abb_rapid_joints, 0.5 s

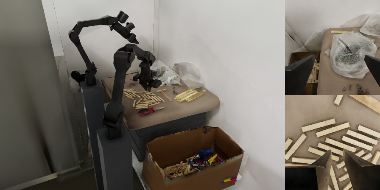R joints 43 114 87 -52 3 15, 308 -32 53, 17 8 -98, 47 -88 0, 20. L joints -1 70 75 -44 -1 0, 354 307 284, 77 0 -64, -1 -100 -1, 86. Camera -164 -1051 632, 34 81 -48, 92 -39 1
T_ROB_R: MoveAbsJ [43.1,114.0,86.6,-52.2,3.0,14.6], vmax, fine, tool0;
T_ROB_R: g_MoveTo 19.7;
T_ROB_L: MoveAbsJ [-0.6,70.1,74.9,-44.4,-0.6,0.4], vmax, fine, tool0;
T_ROB_L: g_MoveTo 86.0;

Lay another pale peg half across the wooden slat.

T_ROB_R: MoveAbsJ [47.0,103.8,65.8,-42.4,1.2,2.9], vmax, fine, tool0;
T_ROB_R: g_MoveTo 20.3;
